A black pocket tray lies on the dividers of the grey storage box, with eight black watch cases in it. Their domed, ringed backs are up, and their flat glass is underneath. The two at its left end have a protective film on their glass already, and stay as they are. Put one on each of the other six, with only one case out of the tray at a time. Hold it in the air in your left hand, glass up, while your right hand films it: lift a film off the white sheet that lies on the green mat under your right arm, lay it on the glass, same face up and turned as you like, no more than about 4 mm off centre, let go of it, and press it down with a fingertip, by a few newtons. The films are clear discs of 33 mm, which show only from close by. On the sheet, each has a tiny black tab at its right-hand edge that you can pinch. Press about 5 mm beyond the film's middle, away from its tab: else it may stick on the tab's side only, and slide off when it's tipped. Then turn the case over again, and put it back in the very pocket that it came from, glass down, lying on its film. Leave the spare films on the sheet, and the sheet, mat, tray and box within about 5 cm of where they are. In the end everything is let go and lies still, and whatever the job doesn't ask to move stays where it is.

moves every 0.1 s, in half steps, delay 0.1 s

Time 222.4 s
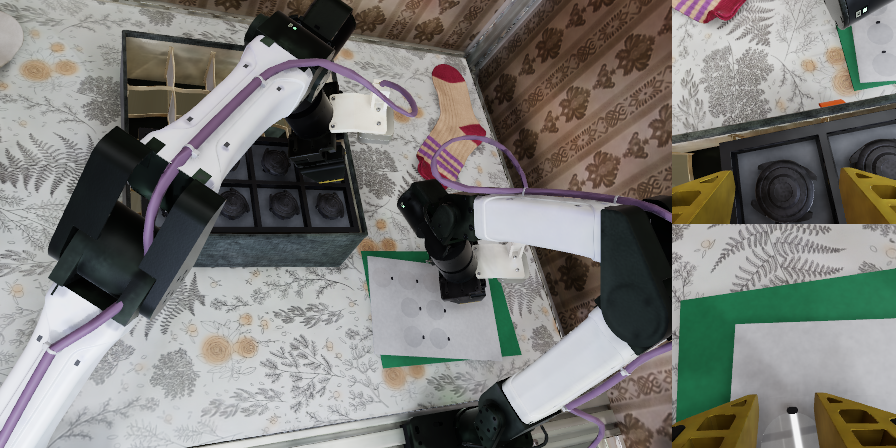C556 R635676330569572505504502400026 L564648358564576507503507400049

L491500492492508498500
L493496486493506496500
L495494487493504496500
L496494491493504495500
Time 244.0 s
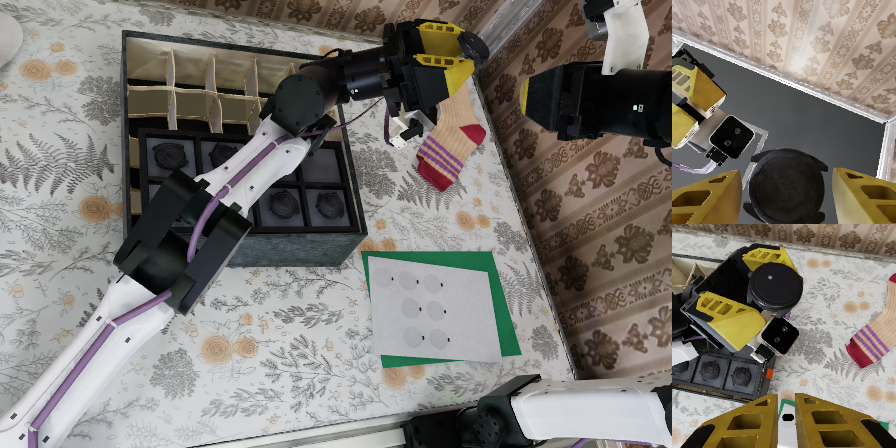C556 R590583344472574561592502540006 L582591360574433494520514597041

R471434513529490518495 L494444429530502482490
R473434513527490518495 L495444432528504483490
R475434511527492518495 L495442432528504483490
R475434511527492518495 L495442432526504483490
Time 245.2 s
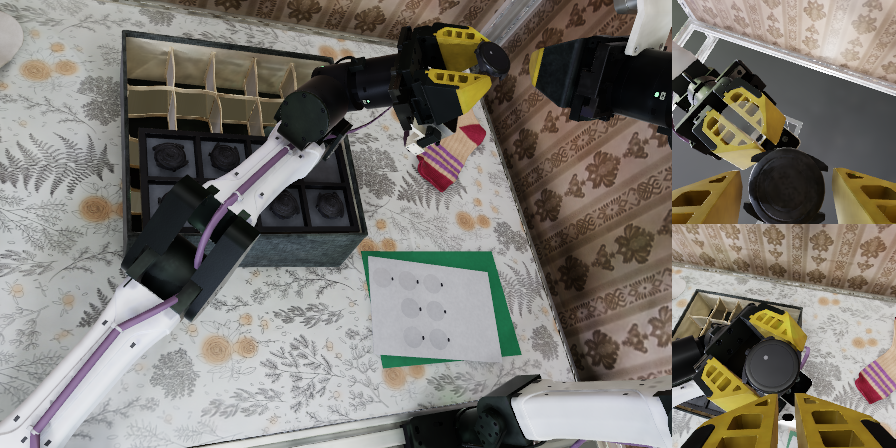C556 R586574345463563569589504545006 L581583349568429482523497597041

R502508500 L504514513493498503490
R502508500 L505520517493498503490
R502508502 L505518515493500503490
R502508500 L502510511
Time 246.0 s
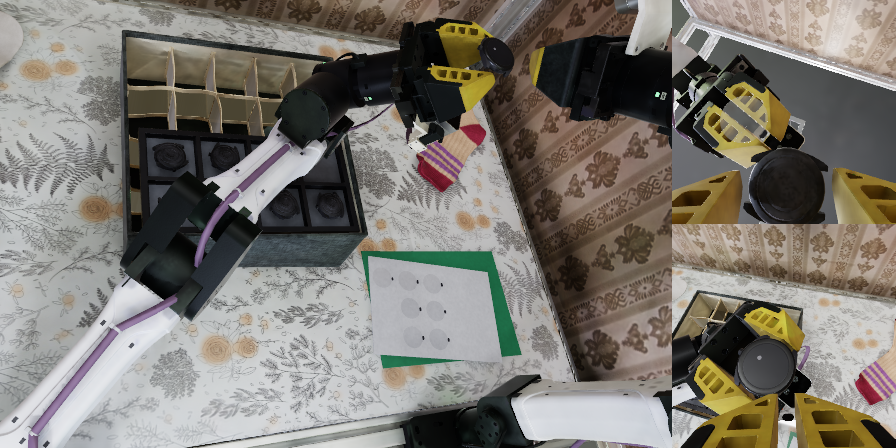C556 R586573345463563569589504545006 L581581348567428481523496597041

R502508500 L504520513493500503490
R502508500 L507526516493500503490
R502508500 L505526513493500503490
R502508500 L506522511
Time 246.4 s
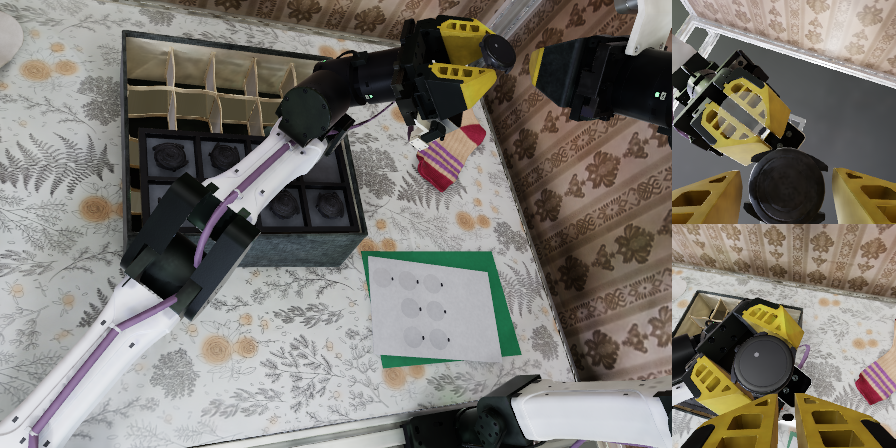C556 R586574345463563569589504545006 L581582349567428482522497597041

R502506500 L501506504
hold
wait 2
R488502518502496502495
R475504532505494503495
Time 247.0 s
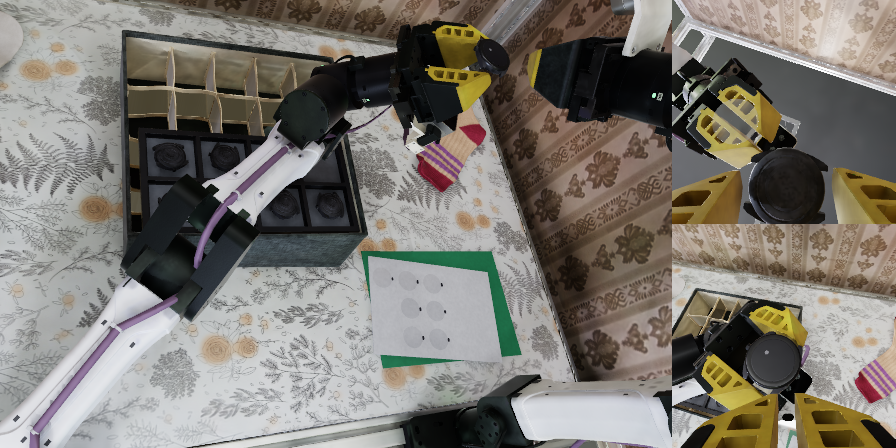C556 R586574345464563568589503544006 L582584350568428484522499597041

R467504542507492505495 L498496498
R467502540507492504495 L499494496
R467500542507492504495 L499494496
R468500538507490504495 L499494496
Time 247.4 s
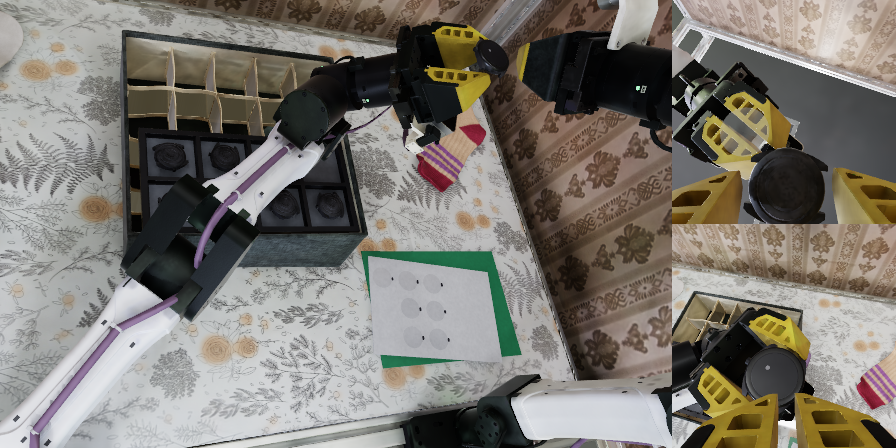C556 R584576349463563569589503545006 L582585350568429484522499597041

R468502536507490504495 L499494496
R469504533505490503495 L499492496
R469502531505490503495 L499492496
R470502529503490505495 L497492495
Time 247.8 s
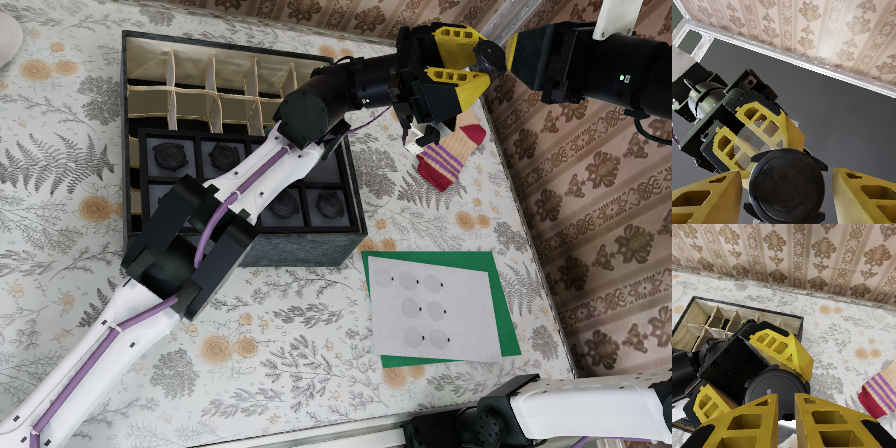C556 R582577352463562569589503545006 L582585350568429484522500597041

R470504529503490505495 L499492496
R470504527504490503495 L499492496
R475502524504490503495 L499492496
R478500518504490503495 L499492496
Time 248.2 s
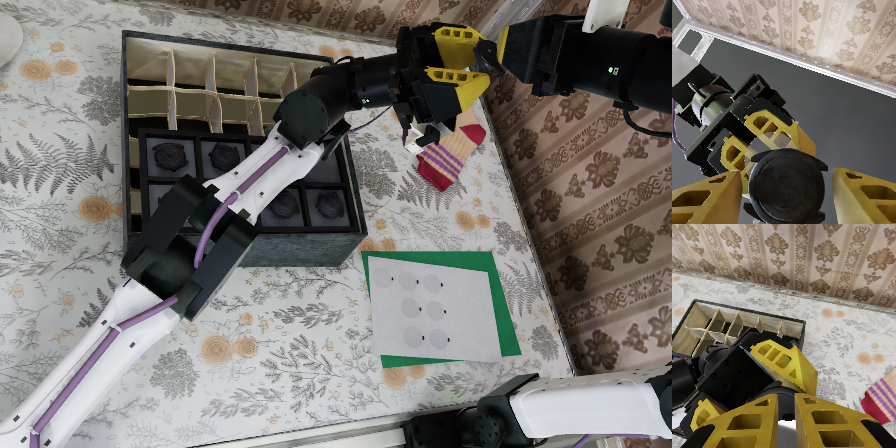C556 R581578354462561569589503546006 L582585350568429484522499597041

R479498514504490503495 L499494496
R481498515504492503495 L499494496
R481498513504492503495 L498496498
R481498513504492503495 L498496498
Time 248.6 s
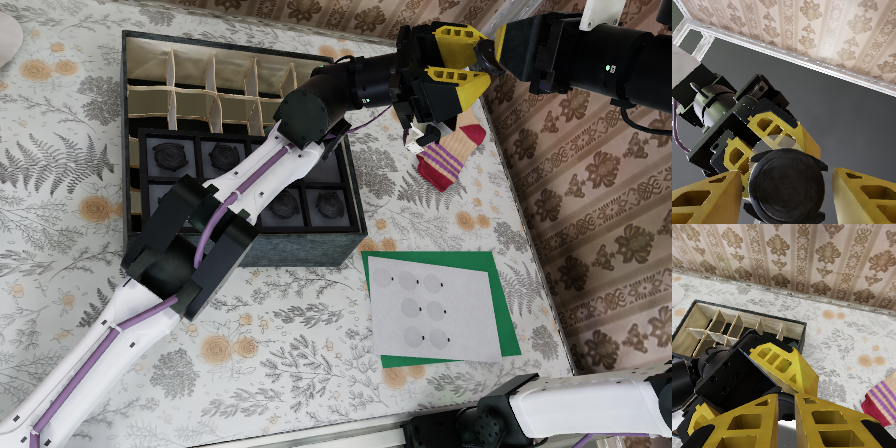C556 R580577355461561569588503547006 L582584350568429484522499597041

R485500511502494502495 L498496498
R488502508 L498496498
R495500505 L498496498
hold
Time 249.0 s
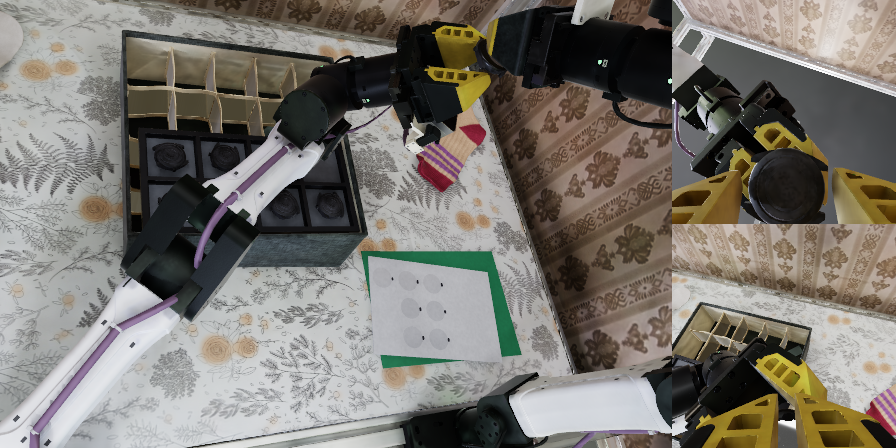C556 R578578356459560569587503549006 L582584350568429484522499597041

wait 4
R500500498
R501500496
hold
R504500499
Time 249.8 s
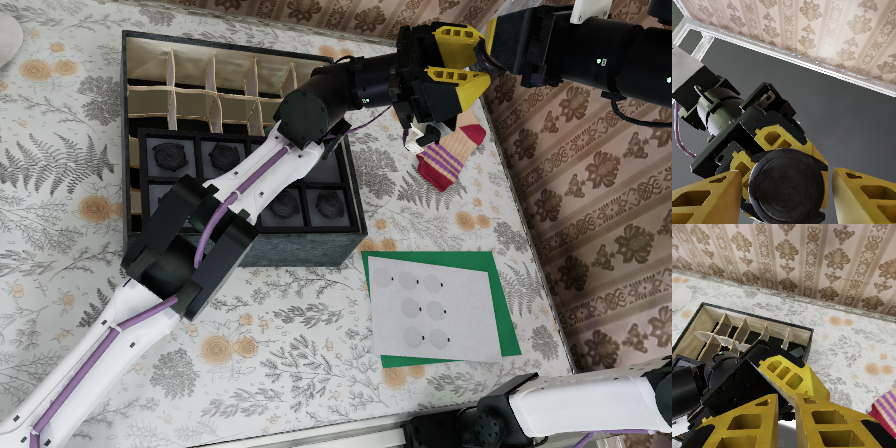C556 R578578356458560568587503550006 L582585350568429484522499597041

R504500499500502500514 L498496498
R502500498500502500511 L499494496
R503500496500500500508 L499494496
R504500499 L498494498
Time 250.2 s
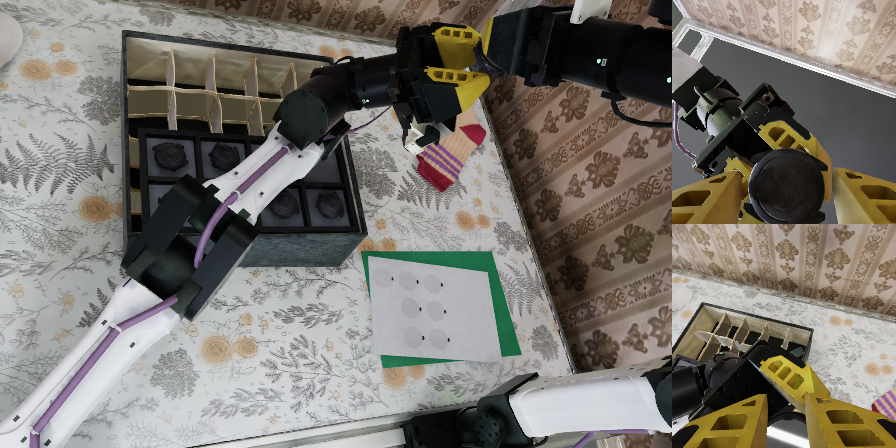C556 R578578356458560568587503550017 L582585350568429484522500597041

L498496498
L498496498
R501488496502500502500 L498496498
R500480498504500503500 L498496498
R501474496505500503500 L500496498
R503468496507500505500
R509470487507502505521
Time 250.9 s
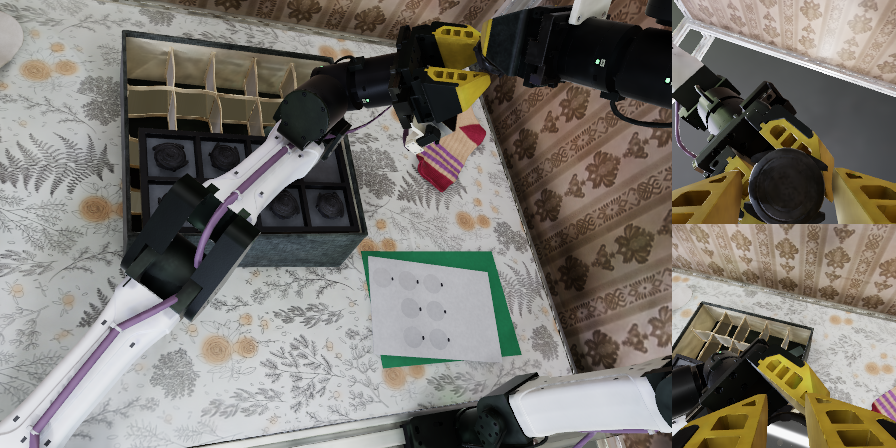C556 R578578356458560568587503550017 L582584350568429484522499597041

R514472480507502505521
R515472475507500505511
R518476471505502503500
R515488475
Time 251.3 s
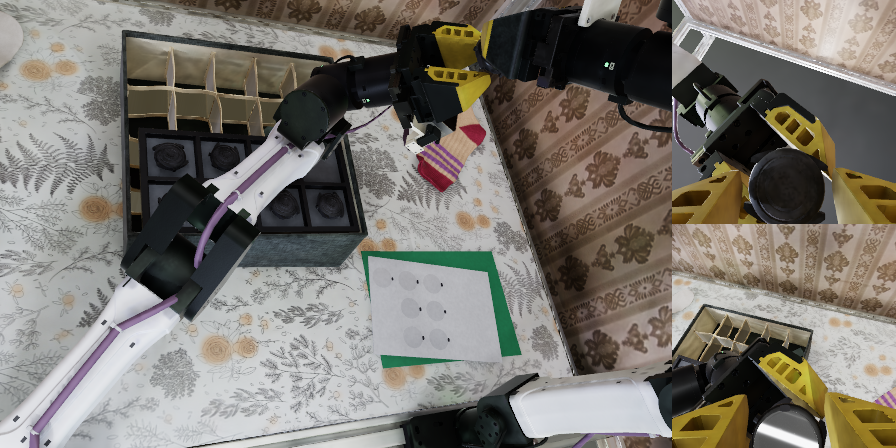C556 R579576355458558569586503550037 L581584350568428483522499597041

R512500480
R511510484498502500500 L502506502
R511506486 L504506503
R510498490 L503506505
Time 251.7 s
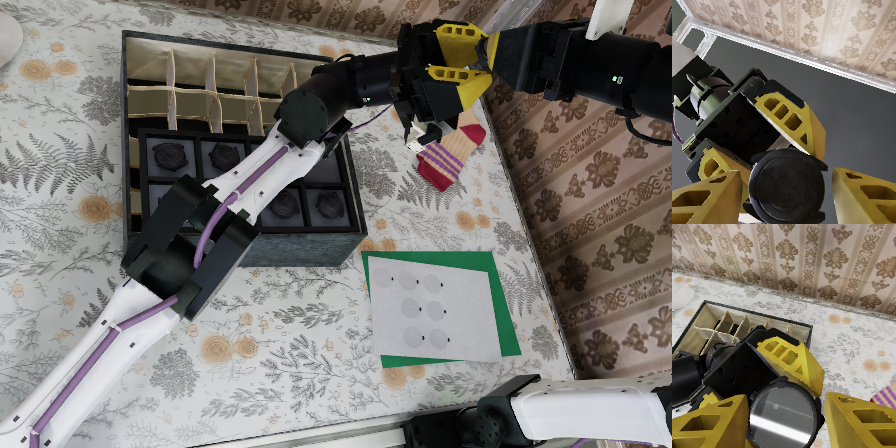C556 R580578352458559569587503550037 L581583350567428483522498597041

R508490491 L504506503
R507490493 L504506503
R505492495 L503508505
R505492495 L503508505
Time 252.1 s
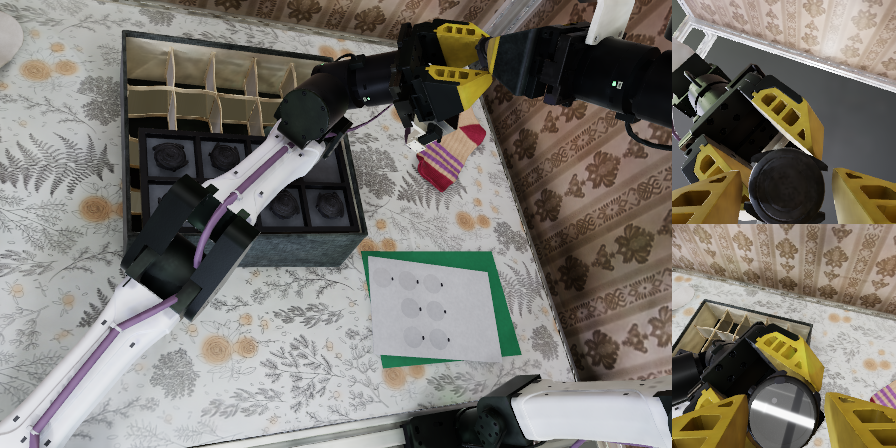C556 R580577352458558569586503550037 L581583349567428483522498597041

R505492493 L503508505
R505492495 L503508505
R505494495 L503508505
R503496496 L503508505
L503508505
L503508505
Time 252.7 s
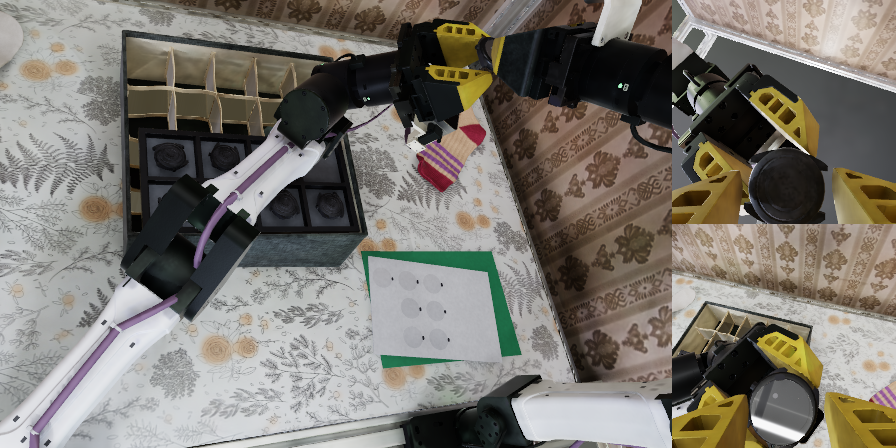C556 R581576351457558570586503550037 L581583349567428483522498597041

L503506505
L501506504
L502506502
L502506502
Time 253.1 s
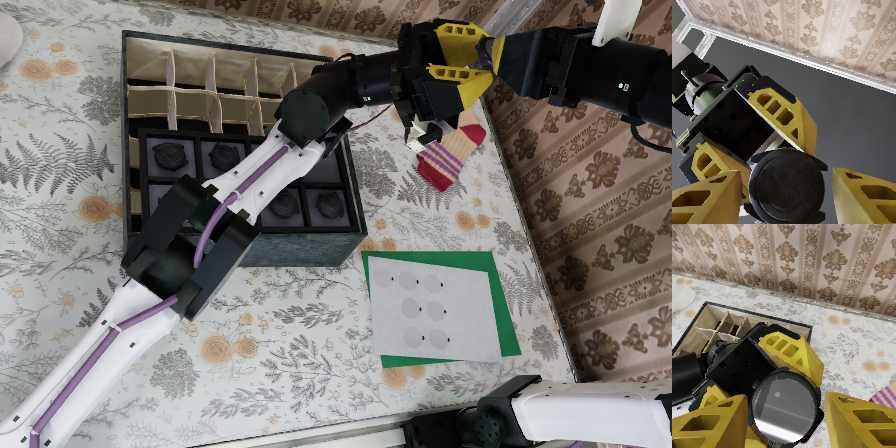C556 R581576351457558570586503550037 L581583350568428483522498597041

L502506502
L502506502
L502506502
L502506500
L500504500
L500504500
L500504500
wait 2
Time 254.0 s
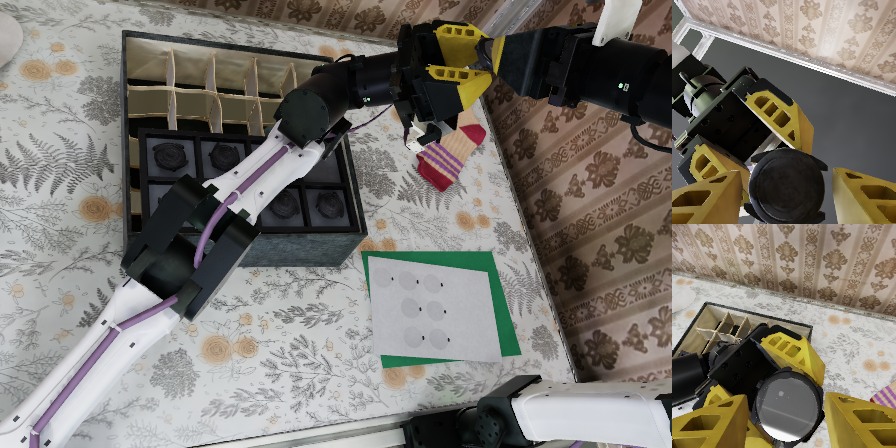C556 R581576351457558570587504550037 L582584350568429484522499597041

hold
L497496495
L497494495
L497492493
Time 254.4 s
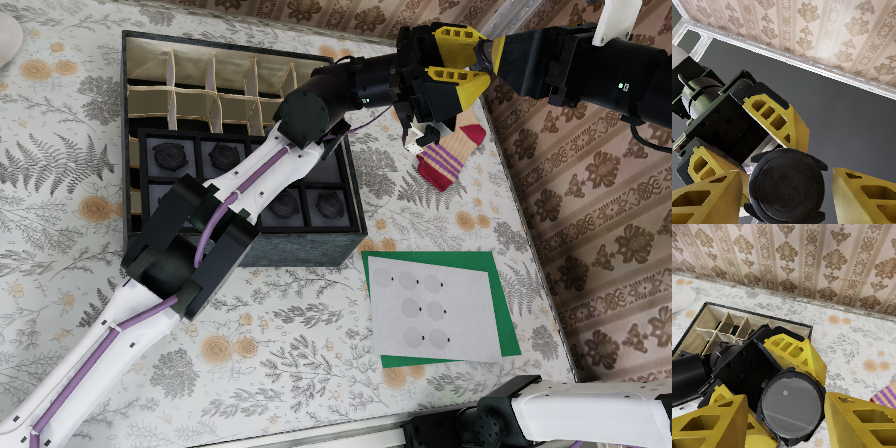C556 R581576351457558570587504550037 L582585351568429484522500597041

L497492493
R503506496496498497463 L497492495
R503512495495498497463 L497492495
R503512495495496497486 L497492495
R503510496
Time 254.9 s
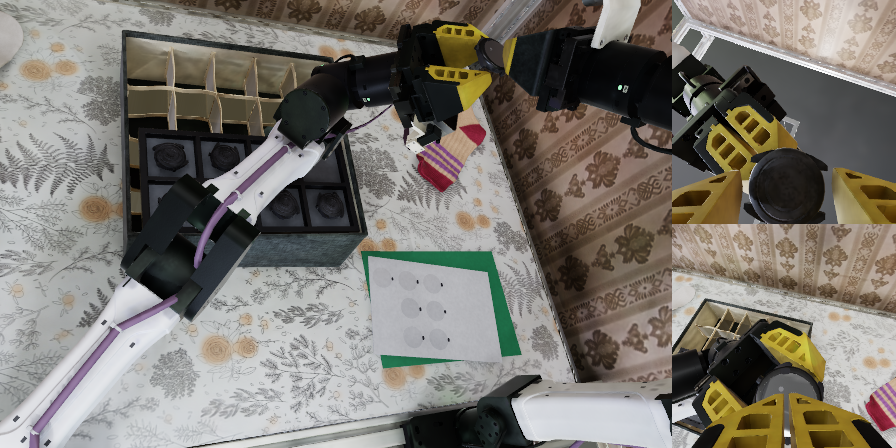C556 R581577350458559569587504550000 L581584350568428484522499597041

R500510498496498497500
R498512498 L500504500
R498514498496496497500 L502506502
R498518498495496497500 L502506502
